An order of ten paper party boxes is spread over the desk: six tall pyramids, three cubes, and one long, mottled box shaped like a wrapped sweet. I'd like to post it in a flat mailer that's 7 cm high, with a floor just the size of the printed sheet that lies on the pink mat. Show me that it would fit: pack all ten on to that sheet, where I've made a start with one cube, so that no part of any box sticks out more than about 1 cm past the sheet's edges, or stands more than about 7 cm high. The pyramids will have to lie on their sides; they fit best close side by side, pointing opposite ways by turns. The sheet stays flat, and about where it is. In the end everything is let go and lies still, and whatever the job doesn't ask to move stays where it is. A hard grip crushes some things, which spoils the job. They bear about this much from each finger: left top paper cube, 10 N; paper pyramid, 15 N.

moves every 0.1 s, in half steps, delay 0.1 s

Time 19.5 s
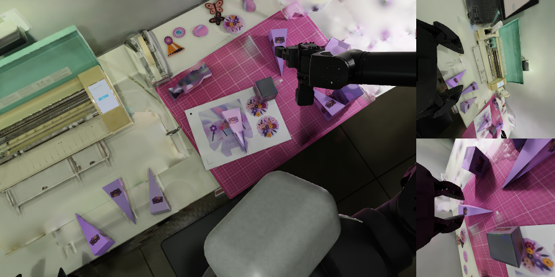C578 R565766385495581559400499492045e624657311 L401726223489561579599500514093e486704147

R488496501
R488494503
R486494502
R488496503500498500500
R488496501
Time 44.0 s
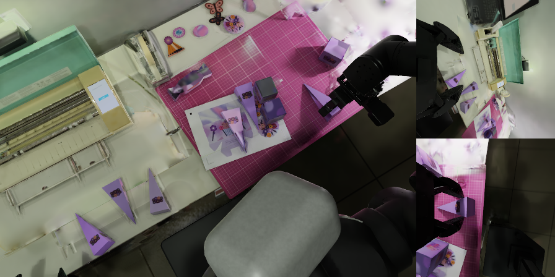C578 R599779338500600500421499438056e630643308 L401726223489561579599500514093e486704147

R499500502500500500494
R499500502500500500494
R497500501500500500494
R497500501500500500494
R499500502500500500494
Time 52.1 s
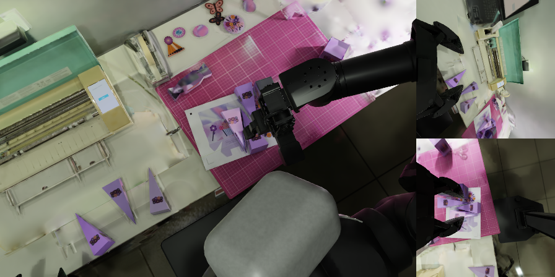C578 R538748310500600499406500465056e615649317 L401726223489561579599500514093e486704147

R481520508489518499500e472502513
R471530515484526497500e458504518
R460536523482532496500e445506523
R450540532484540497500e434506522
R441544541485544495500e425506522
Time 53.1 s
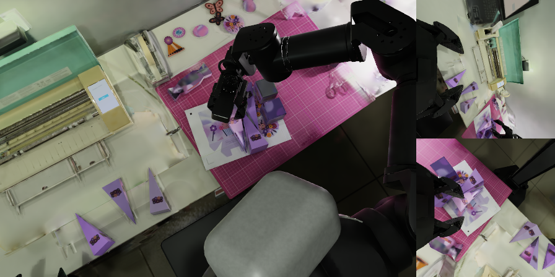C578 R511763328491597478406499535056e585651324 L401726223489561579599500514093e486704147

R421522598507552503500e414508495
R424512595509548504500e421508489
R432504587511542505500e428508488
R440500576511536505500e438506486
R453496562509530504500e449506487
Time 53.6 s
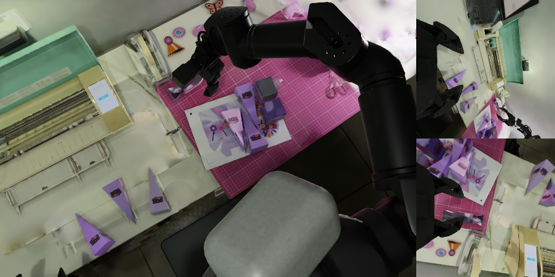C578 R491766351479597490431492572056e566652323 L401726223489561579599500514093e486704147

R465496546507522503500e461506488
R481498526504512502500e477504492
R493502510e491504496
R501504503
R501504498
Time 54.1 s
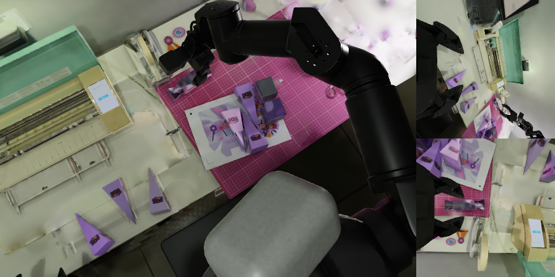C578 R484764360476597497441488580056e558653321 L401726223489561579599500514093e486704147

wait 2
R501512498
R502520496
R500526496
R499530497
R500532500
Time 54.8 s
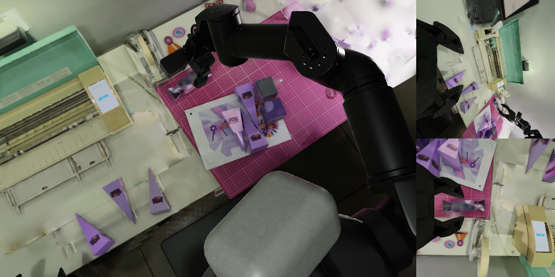C578 R485768359476597497441488580056e558656320 L401726223489561579599500514093e486704147

R500532500
R500530500
R501520498
R501518498500500500495
R497522501502500501495
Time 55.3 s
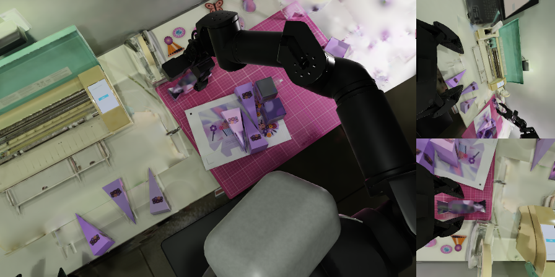C578 R485774359476597497441488580056e556661318 L401726223489561579599500514093e486704147

R498520499500500500495
R499514497500500500495
R500510500e504518495
R498506499500500500495e505514498
R499502497497502501495
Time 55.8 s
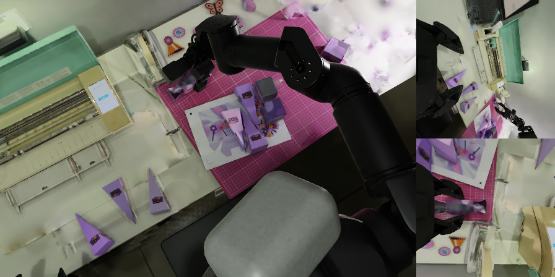C578 R485778359476597498441487579049e555664317 L401726223489561579599500514093e486704147

R499500502500500500495
R500500500500500500495
R498500499500500500495
R498500499500500500495
R500500500500500500495
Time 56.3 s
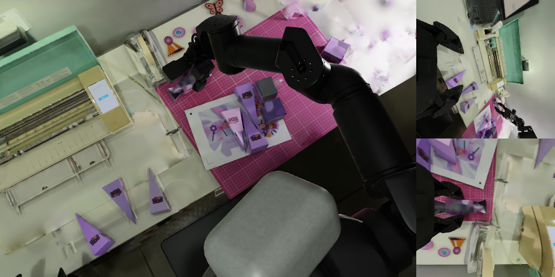C578 R485778359476597497441488580043e555665317 L401726223489561579599500514093e486704147

R500500500500500500495
R500500500500500500495
R500486500500500500508
R500472500
R500456504
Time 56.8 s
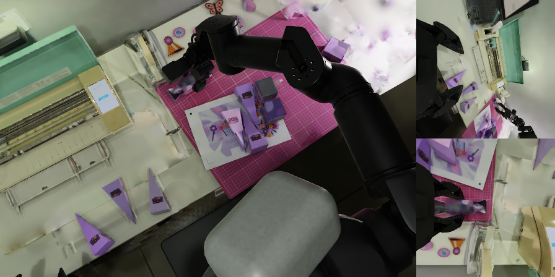C578 R485778358476597497441488580043e555665317 L401726223489561579599500514093e486704147

R499448506
R497464505
R500486504
hold
R503498504
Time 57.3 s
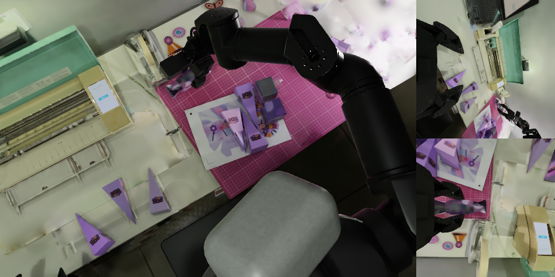C578 R484770359476597497441488580043e558658320 L401726223489561579599500514093e486704147

R503498504
R503498504
hold
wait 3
R499500497502502501500e504496502
R496498489500508504500e511486505
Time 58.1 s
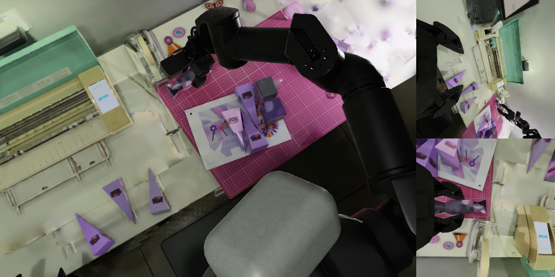C578 R485770359476597497442488580043e559657320 L401726223489561579599500514093e486704147

R497494474498512508500e519476511
R507494466501518507500e529466514
R525496452500522504500e533460514
R542500440499522502500e536456513
R559502440500520496500e537458511
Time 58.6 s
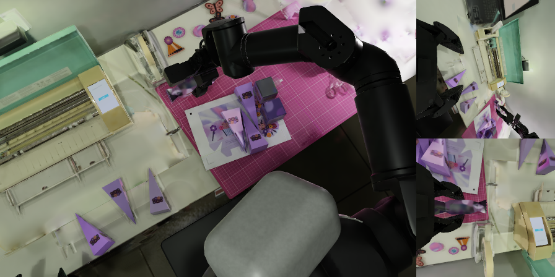C578 R487769351470595502457484589043e565651323 L401726223489561579599500514093e486704147

R569500442500516491500e534464507
R560498449499512493500e528472507
R540498468500506496500e516482503
R517500488e506492501
hold
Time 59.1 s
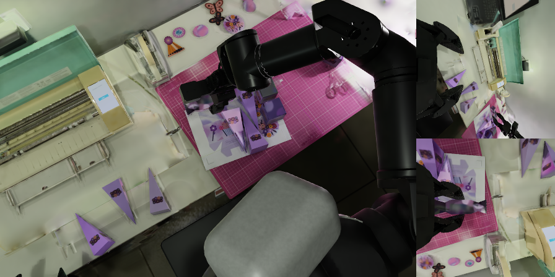C578 R500769340475597506467486593043e572643324 L401726223489561579599500514093e486704147

hold
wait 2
R499508502
R499518502
R501524498
R500526496
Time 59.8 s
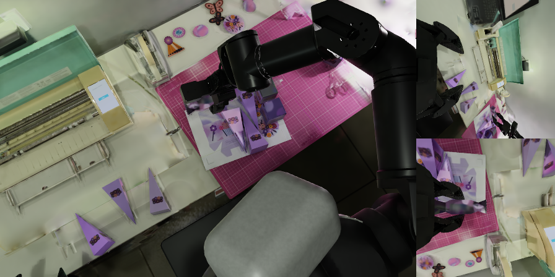C578 R501771340475597506467486593043e571644324 L401726223489561579599500514093e486704147

R499528497
R499530497
R502524496
R500516496
R499508497500500500514
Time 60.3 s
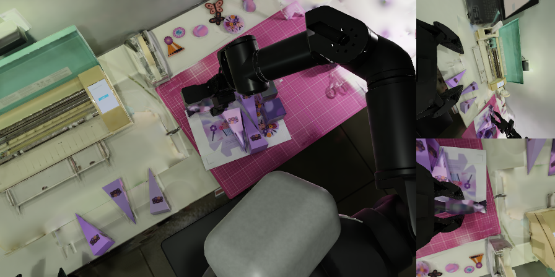C578 R501776340475597506467486593043e570648324 L401726223489561579599500514093e486704147

R499504497500500500509
R498500499498500499506
hold
R497474496
R497448496
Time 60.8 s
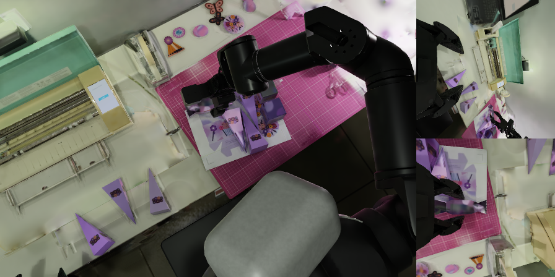C578 R501776340476597506468487594052e570648324 L401726223489561579599500514093e486704147

R494418499502500501523
R493400501502500501523
R488434501501498503518
R492476503501498503507
R500500496
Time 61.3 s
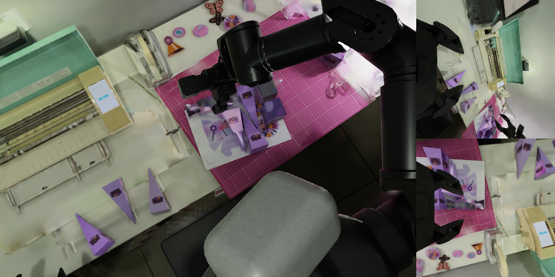C578 R500760340476597506467486593074e574637324 L401726223489561579599500514093e486704147

hold
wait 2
R510502516498504499500e508506502
R543508564496518498500e531518504
R597516628495538496500e562534505
R668526668493552492500e588546502
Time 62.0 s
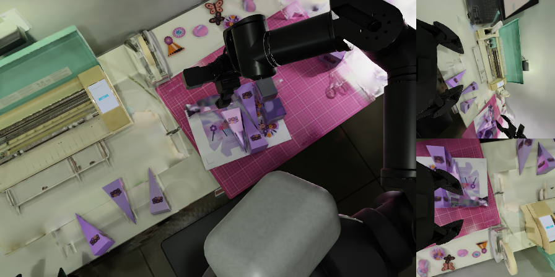C578 R507761349477597506475488596074e579639325 L401726223489561579599500514093e486704147

R740532675488564488500e605552492
R805532655488572483500e611552484
R694520581494544490500e566530487
R702514549492542489500e561524483
R748506533488550488500e569526475
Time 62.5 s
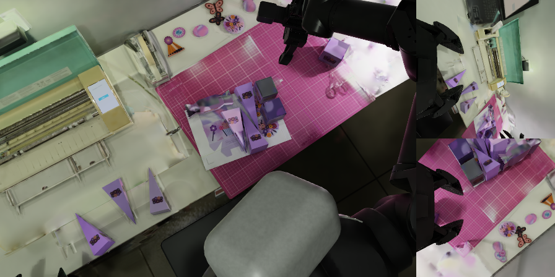C578 R560767382491599507520495598074e600649323 L401726223489561579599500514093e486704147

R708506527495542487500e556516480
R644502499495528491500e538512485
R597496495495518496500e526510488
R582498499498516495500e519506492
R512500499
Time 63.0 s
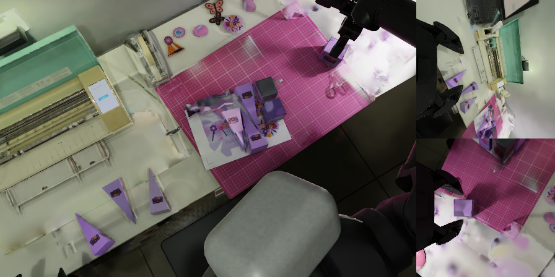C578 R606767385500600501548499588074e612653318 L401726223489561579599500514093e486704147

R493502501
hold
hold
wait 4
R498508499
R499516497
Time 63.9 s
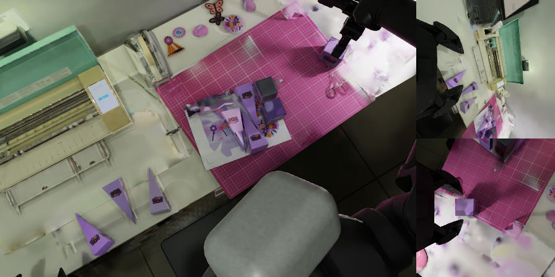C578 R606767385500600500549500587074e612653318 L401726223489561579599500514093e486704147

R501524498
R502528501
R500530500
R502530501500502500495
R502528501500502500495
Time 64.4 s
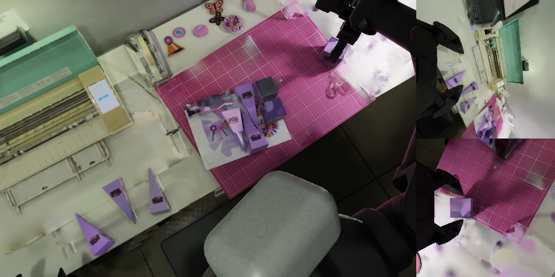C578 R605774385500600500549500587074e610657318 L401726223489561579599500514093e486704147

R503520499501500498495
R501514498501500498495
R500506500500500500495
R499502502500500500495
R502500501500500500495
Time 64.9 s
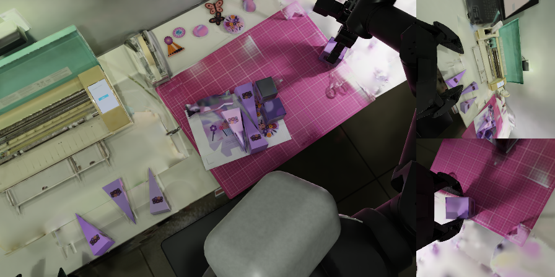C578 R606777385500600500549500587067e607660319 L401726223489561579599500514093e486704147

R500500500500500500495
R502500501500500500495
R502500501500500500495
R500500500500500500495
R500500500500500500495
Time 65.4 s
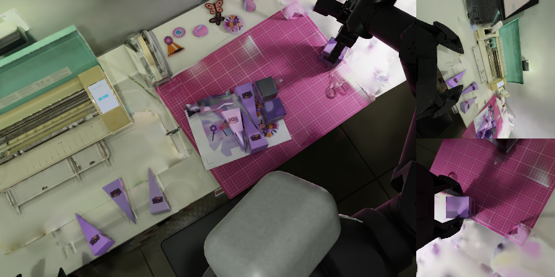C578 R606777385500600500550500587060e607660319 L401726223489561579599500514093e486704147

R500500500500500500495
R500500500500500500495
R500480500500500500508
R500460500
R502432505
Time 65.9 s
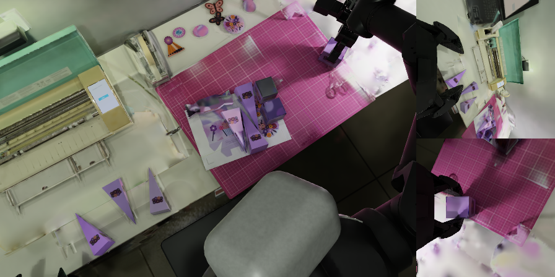C578 R606775384500600500549500587060e609658318 L401726223489561579599500514093e486704147

R501418503
R498412504
R498412504
R500448504
R498482504
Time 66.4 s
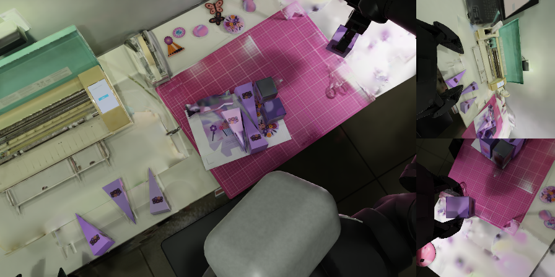C578 R606757384501600500549500587060e616647317 L401726223489561579599500514093e486704147

R504500497
R505500498
R505500498
R505500498
hold
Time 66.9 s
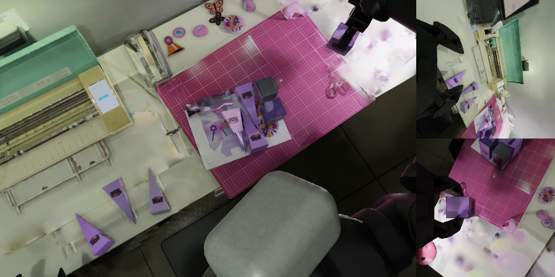C578 R605755385500600500549500587060e617646316 L401726223489561579599500514093e486704147

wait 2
R497500501500496500500e500500500
R489500504503488499500e500498500
R476502509505476498500e503496499
R464502512506462496500e503496499
R448502507506450496500e504494497
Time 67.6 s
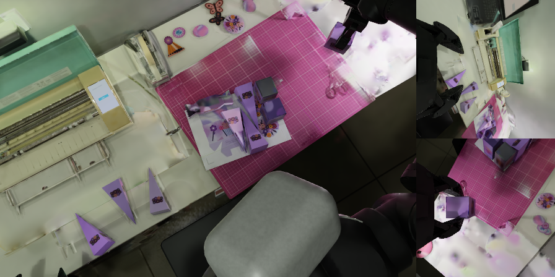C578 R604755386501600503541497591060e617646316 L401726223489561579599500514093e486704147

R433502497507442499500e506492496
R419504484507434499500e509492495
R409506468505426498500e509492495
R399506448501418498500e506492496
R400506426499414497500e506490496
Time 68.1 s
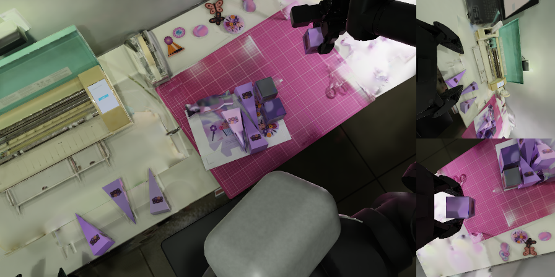C578 R583756383499599510477490597060e619644315 L401726223489561579599500514093e486704147

R403508406498412499500e509490495
R411508385496410498500e510490494
R426506372495412496500e509492495
R441504364495412496500e509492495
R458502363495416496500e510492494
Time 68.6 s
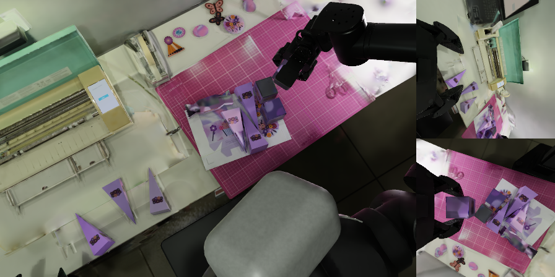C578 R560757356495600506413493549060e621642314 L401726223489561579599500514093e486704147

R476502367495422496500e509492495
R487498377495428496500e507494494
R499496394496436494500e506496496
R506496412498446495500e506496496
R508496431499456497500e504496495
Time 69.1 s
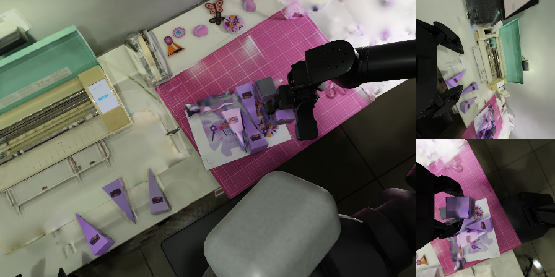C578 R556757326498600500401498484060e623640313 L401726223489561579599500514093e486704147

R508496451499468497500e504496497
R504498473500482500500e501498498
R501500489500492500500e500498500
R500500496
hold
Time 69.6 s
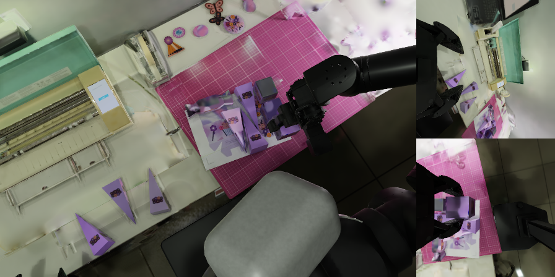C578 R557757317500600500407500464060e624640312 L401726223489561579599500514093e486704147

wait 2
R498508499
R500518500
R499526502
R500528500
R503530499
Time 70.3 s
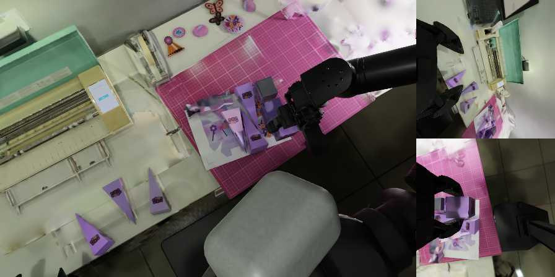C578 R557760317499600500407499464060e622640314 L401726223489561579599500514093e486704147

R503532499
R503526499
R504526497
R503530499
R504532500
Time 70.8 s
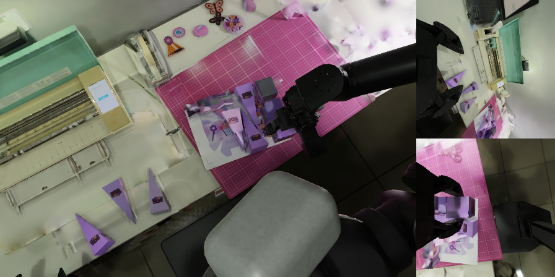C578 R556767317499600500407499464060e618643316 L401726223489561579599500514093e486704147

R504532500
R504526500
R504526497
R503528499
R503522499
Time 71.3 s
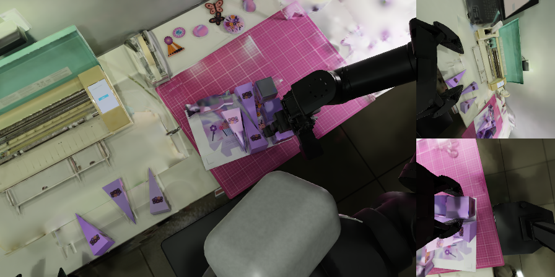C578 R557773317499600500407499464060e615645317 L401726223489561579599500514093e486704147

R502514501
R502506501500502500514
R500502500500502500509
R500500500500500500506
hold
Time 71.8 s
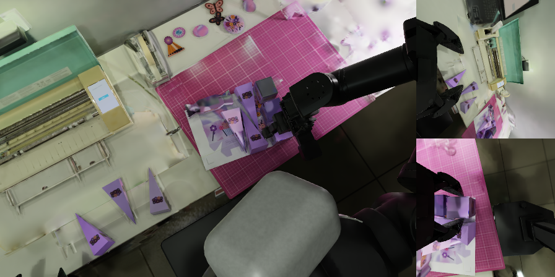C578 R557776317500600500407500465069e614646318 L401726223489561579599500514093e486704147

R500480500
R500462500
R498442504
R498430504
R496426505502500501515
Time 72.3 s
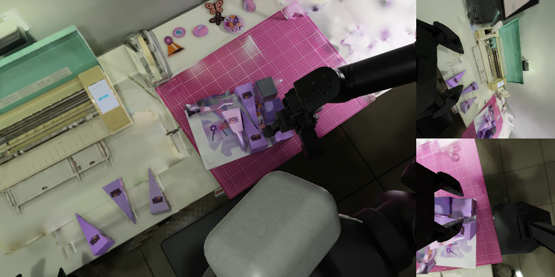C578 R557769316500600499407500464069e617643316 L401726223489561579599500514093e486704147

R496426505501500503515
R496454505501500503512
R495484506502502501505
hold
hold
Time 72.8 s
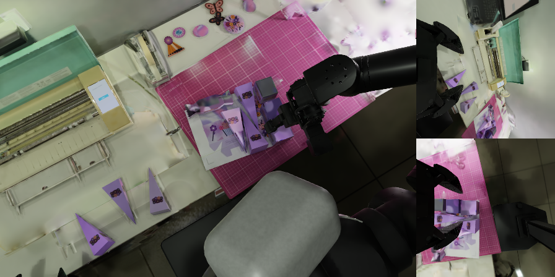C578 R557757317500600500407500465084e624639312 L401726223489561579599500514093e486704147

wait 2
R506496507e507500494
R523488522e523498484
R545476541503502499500e540500470
R562468551e553504459
R567466549e556512451
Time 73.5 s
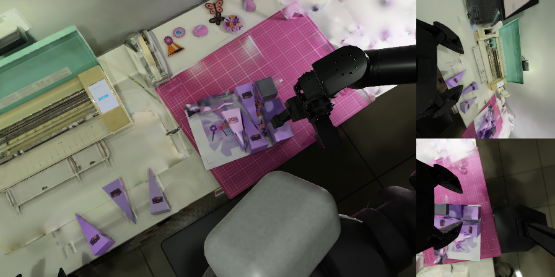C578 R563753321501600500407501463084e629640308 L401726223489561579599500514093e486704147

R567470545e553518450
R561476531e545524452
R546482520499502502500e534524461
R526490510e520516476
R512496508e510506489
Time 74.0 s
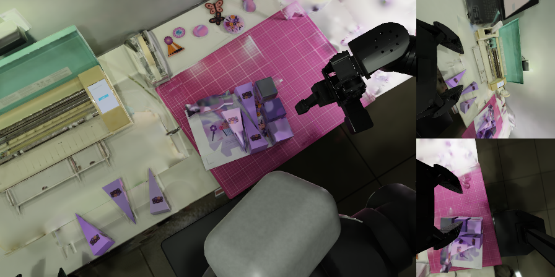C578 R578747328500600500407500464084e640644298 L401726223489561579599500514093e486704147

R504500502
hold
hold
hold
hold
L500500500500500500465
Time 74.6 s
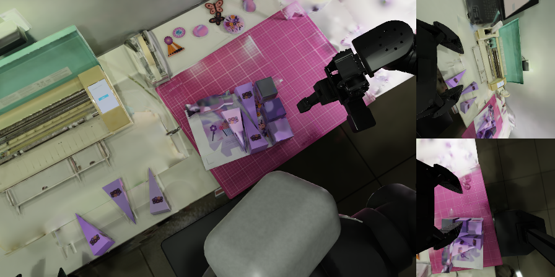C578 R579746329500600500407500464084e641645297 L401726223489561579599500514093e486704147

L500500500500500500465
L500500500500500500470
L500500500500500500486
hold
hold
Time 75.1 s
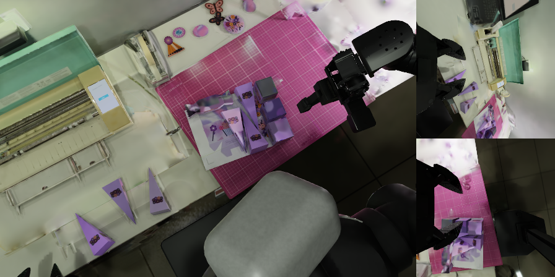C578 R579746329500600500407500464084e641645297 L401726223489561579599500514058e485704147

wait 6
L497500501499502502500e498500499
L492500507496506509500e490498498
L483502516491512515500e478496494
L476502526486518524500e464494492
L471500537483524532500e456492490
